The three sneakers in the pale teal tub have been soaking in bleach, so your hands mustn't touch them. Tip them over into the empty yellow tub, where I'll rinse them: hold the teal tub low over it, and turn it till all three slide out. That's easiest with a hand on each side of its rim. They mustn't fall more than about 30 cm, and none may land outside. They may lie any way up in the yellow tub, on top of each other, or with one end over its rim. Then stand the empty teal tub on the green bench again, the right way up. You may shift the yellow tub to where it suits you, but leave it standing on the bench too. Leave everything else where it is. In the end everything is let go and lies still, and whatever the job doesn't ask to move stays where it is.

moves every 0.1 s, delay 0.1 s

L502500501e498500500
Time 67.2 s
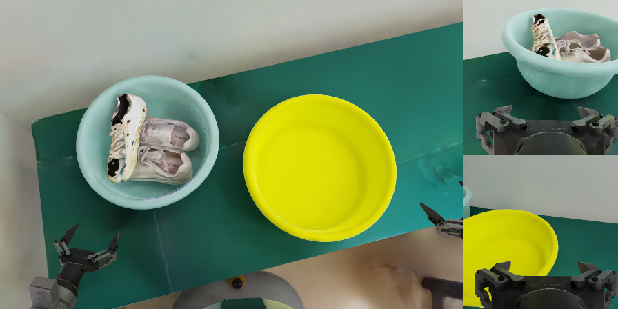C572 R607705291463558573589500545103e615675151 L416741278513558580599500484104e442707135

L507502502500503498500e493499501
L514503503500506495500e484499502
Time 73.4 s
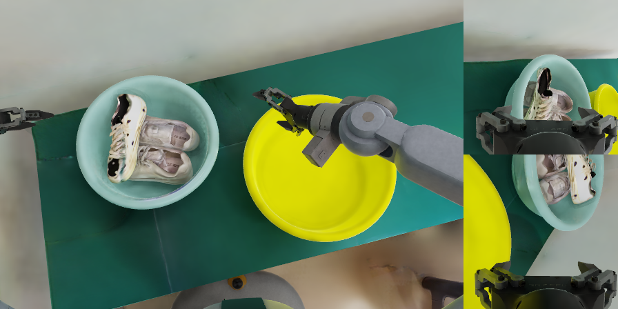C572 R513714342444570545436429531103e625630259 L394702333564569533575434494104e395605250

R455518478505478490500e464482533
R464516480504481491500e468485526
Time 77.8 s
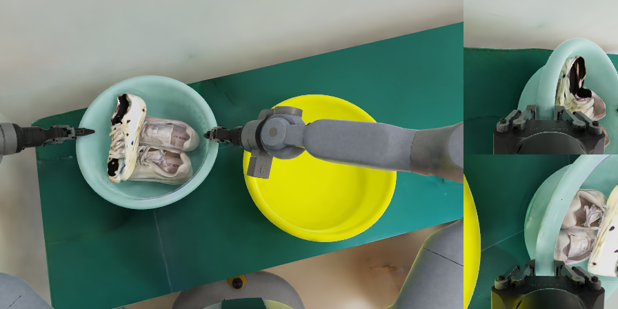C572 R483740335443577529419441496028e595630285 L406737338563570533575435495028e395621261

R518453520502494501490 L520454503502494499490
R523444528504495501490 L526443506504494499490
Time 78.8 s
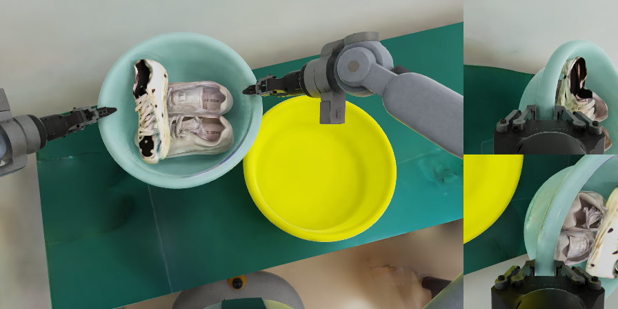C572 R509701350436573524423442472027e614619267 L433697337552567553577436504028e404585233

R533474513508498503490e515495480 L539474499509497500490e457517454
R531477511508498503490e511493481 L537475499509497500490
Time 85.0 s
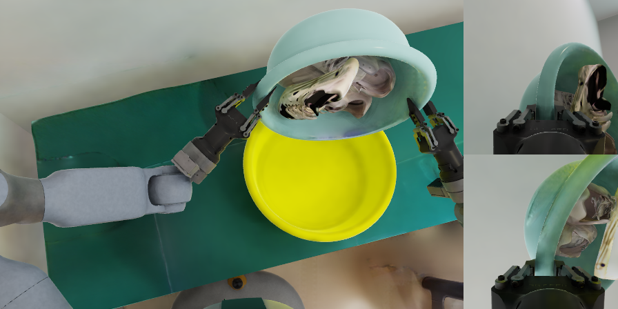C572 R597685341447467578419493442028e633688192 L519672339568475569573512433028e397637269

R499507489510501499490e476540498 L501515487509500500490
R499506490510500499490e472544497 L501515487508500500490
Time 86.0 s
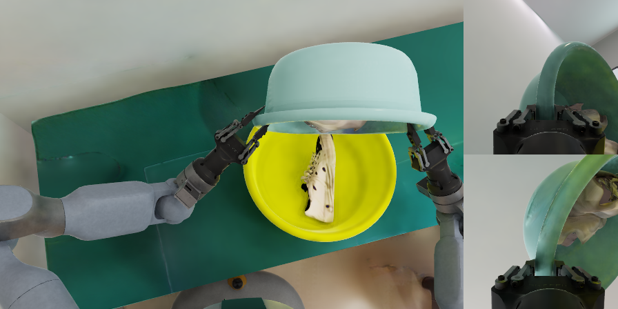C572 R596686329446442561418518445028e612716195 L519678325567449553573534440028e394666267

R497497492510501499490 L499506488508499499490e509504507
R497494492510500499490 L499504489508500499490e511500509
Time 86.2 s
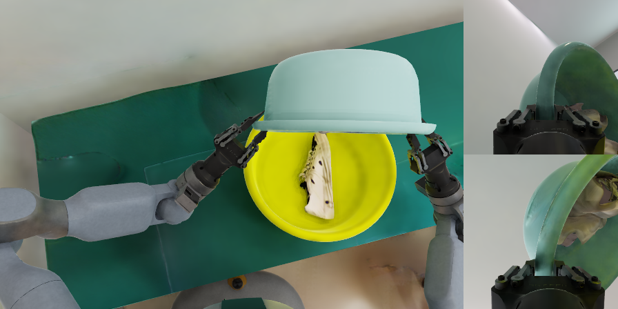C572 R596685327446438557418523447028e606721197 L518678323567444550574537443028e394669267

R498493493509500499490e477517516 L500502489509500500490
R497493494509500499490e472519518 L500501489509500500490
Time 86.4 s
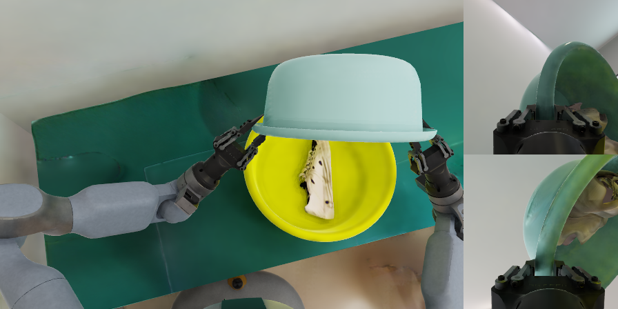C572 R595683324445434552419528449028e603724199 L518677320566440545574540446028e396669268

R497490494509501500490 L499499491508499499490
R497488494509501500490 L499497491508499499490e505502504
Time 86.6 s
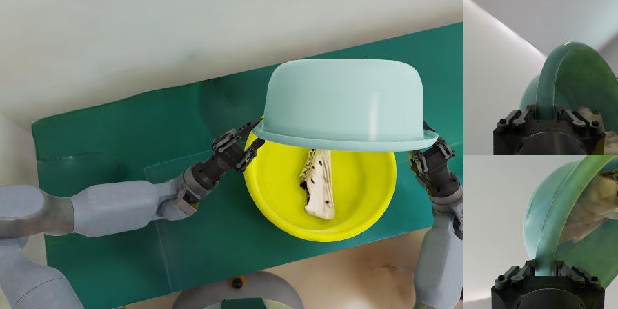C572 R595681323445431547419532452028e598727203 L517676318566437540574544449028e396670268

R496487494509500499490e480511520 L499495491508500499490e505499505
R496484495510500499490e478512524 L500492492509500500490
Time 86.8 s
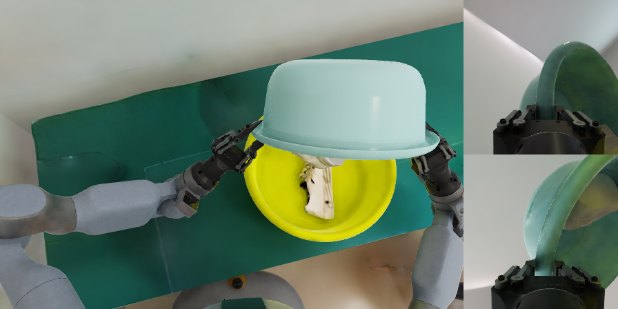C572 R595678321445428542419536455028e596729206 L517674316565433536574547452028e397670268

R497492499505500500490 L500498496505500500490
R498501502 L501504499
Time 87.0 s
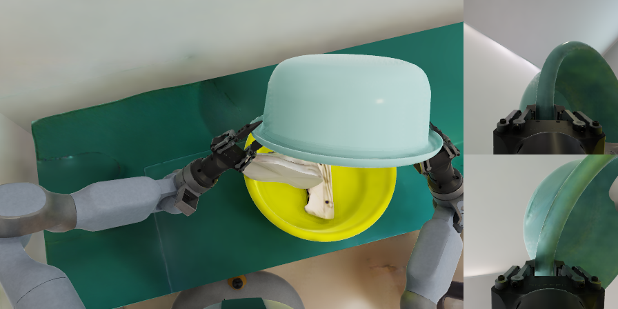C572 R594674319444426537419540458028e592731210 L516671315565431531574549455028e397670269

R498505502 L501508499
R498505502 L501508499
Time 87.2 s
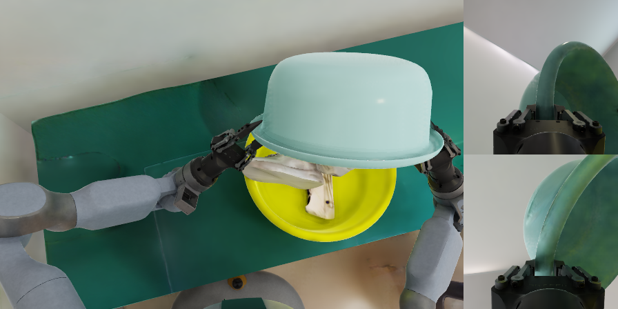C572 R594674319444426537419540458028e592731210 L516671315565430530574550455028e397670269

R498505502 L501507499
R498505502 L502507499
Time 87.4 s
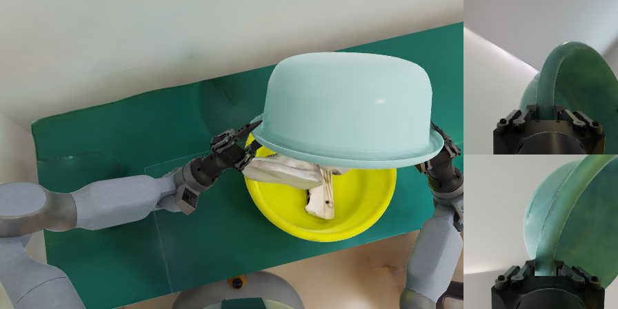C572 R594674319444426537419540458028e592731210 L516671315565430530574550455028e397670269

R498504502 L502506499
R498504502 L502506499
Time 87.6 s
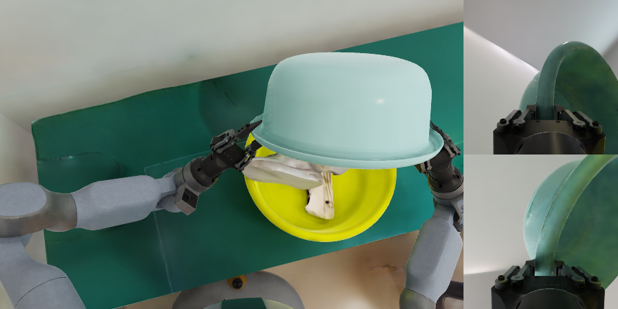C572 R594674319444426537419540458028e592731210 L516671315565430530574549455028e397670269

R498504502 L501506499
R498504501 L501506499
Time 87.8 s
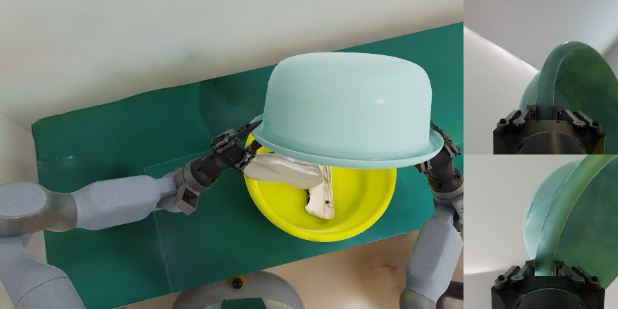C572 R594674319444426537419540458028e592731210 L516671315565430530574549455028e397670269

R498504501 L501506499
R498504502 L501506499
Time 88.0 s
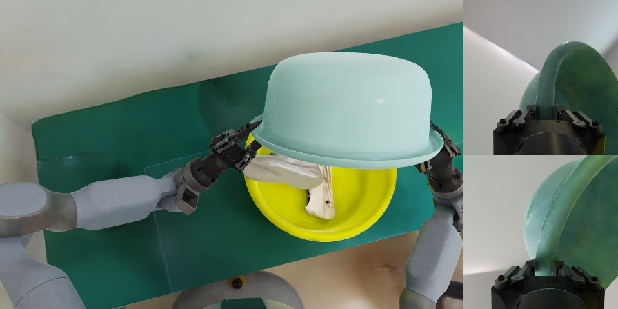C572 R594674319444426537419540458028e592731210 L516671315565430531574549455028e397670269

R498504502 L501506499
R498504502 L501506499
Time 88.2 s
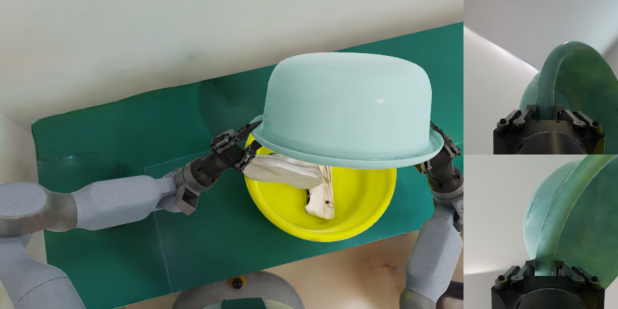C572 R594674319444426537419540458028e592731210 L516671315565430531574549455028e397670269

R498504502 L501506499
R498503501 L502504499
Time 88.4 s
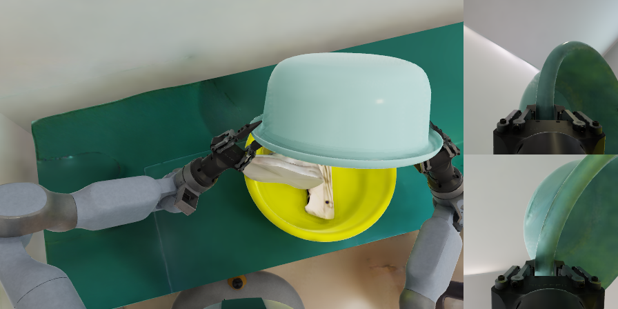C572 R594674319444426537419540458028e592731210 L516671315565430531575549455028e397670269

R498502501 L502504499
R499502501 L502504499
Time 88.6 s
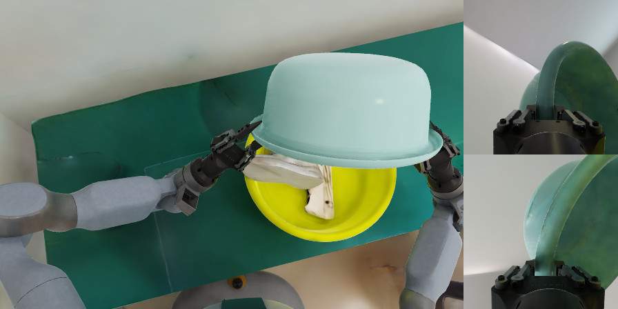C572 R594674319444426537419540458028e591731210 L516672315565430531575549455028e397670269

R498502501 L501504499
R498502501 L501504499
R498502501 L502504499
R498502501 L502504499
R498502501 L501504499
R498502501 L501504499
R498502501 L501504499
R495497504493498501490 L498496500493498501490
R491492508487497502490 L495489502487497502490
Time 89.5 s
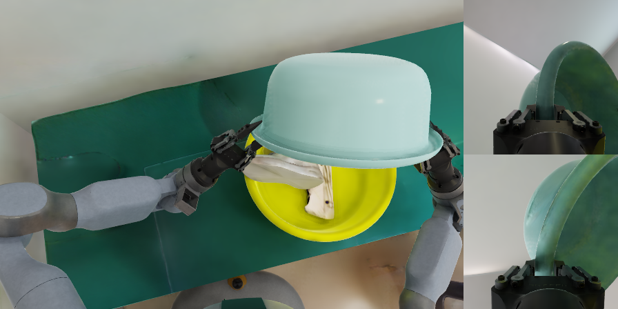C572 R594674320445426539419538457028e592731209 L516671316565431533575548455028e396669269

R488488506486497501490 L493483499485498502490
R488488505486497500490e503497480 L492484499485499501490
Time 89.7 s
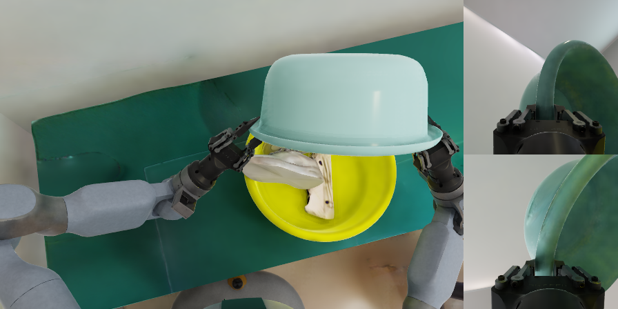C572 R593672322445430545419532452027e593730205 L515669317565436541575545452028e393665267

R488490504486497500490e502497481 L492486500485499501490
R488490504486498501490 L493487501486499501490
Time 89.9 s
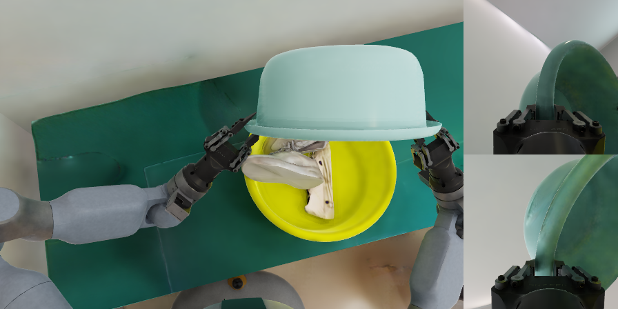C572 R591670324444435551420527447027e594729201 L513666318564441549576539448028e390659264

R488492504485499500490 L492488502485499500490
R487493503485499499490 L491490502485500500490
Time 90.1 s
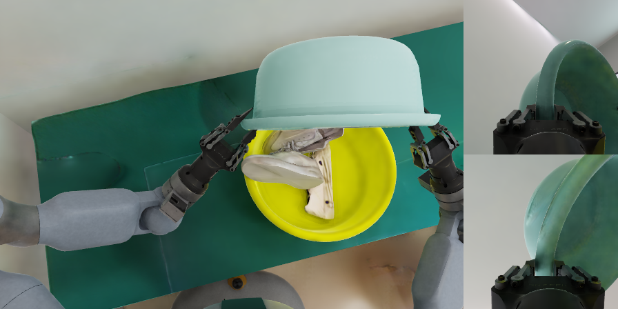C572 R589669326444440558420520443027e596728197 L511663319564447556576534445028e387653262

R487494502485499499490 L491491503485500500490e481485477
R486495502485499499490 L491492504485500500490e479490473
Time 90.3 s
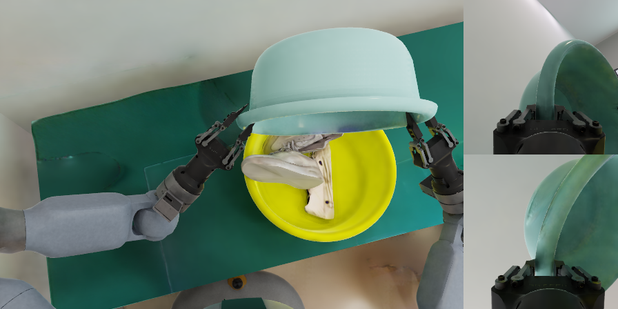C572 R587668327444448564420513441027e598726193 L509662320564454562576527441028e384648258

R485495502485499499490 L489493505485500499490
R485495502485499499490e520481483 L489493505485500499490
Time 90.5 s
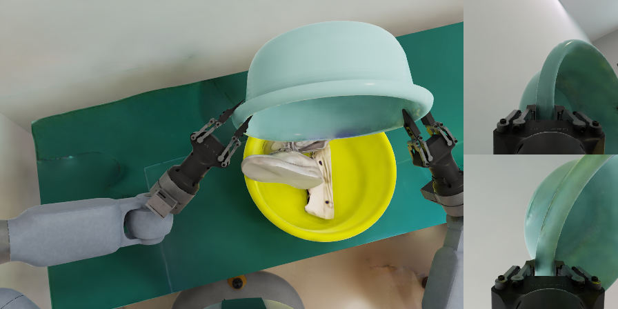C572 R585667328444455570420507440027e601723189 L507661322564462567576520439028e380646253

R484495503484499499490e521480485 L488494506484501499490
R483496503484500499490 L487495507484501499490e480497466
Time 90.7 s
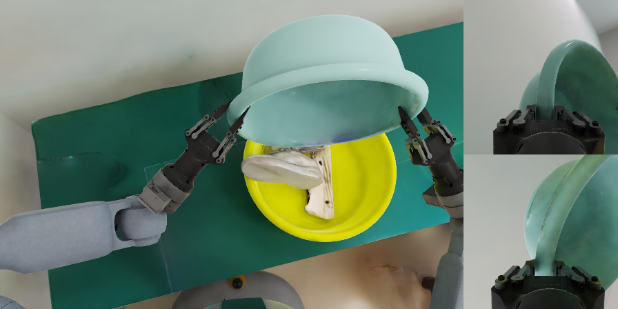C572 R582667329443464574421500439027e605719186 L504660324564469571576512437028e377643248

R481495503484500499490 L485495508485500500490e480504463
R480496504484500499490 L484497509484500499490
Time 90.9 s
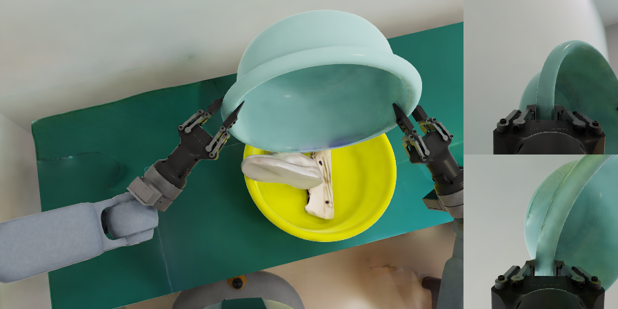C572 R579667330444474578420493440027e609716185 L501659326564478574576504435028e374641241

R479495505484499499490 L483496510484501499490
R478495506484499499490e529477510 L481497511484501499490
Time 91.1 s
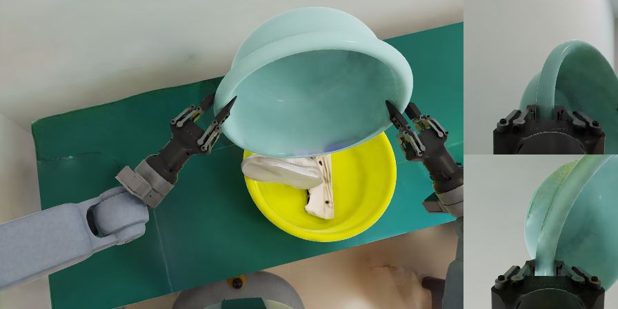C572 R575667332444485581420485442027e612713186 L498659329564487576576495435028e371641234

R476493507484500498490e534470515 L479497512484500499490
R474496508483500498490 L478500514483500499490
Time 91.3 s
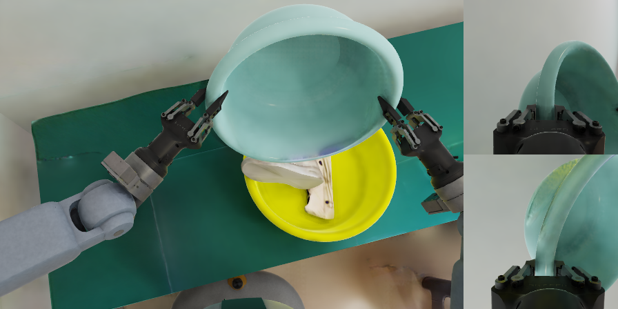C572 R571666334444495583420479444027e618709189 L493659331564496577576486436028e369640228

R472497510483499498490 L475501516484500499490
R470497511484499499490e538453533 L473501517484500499490
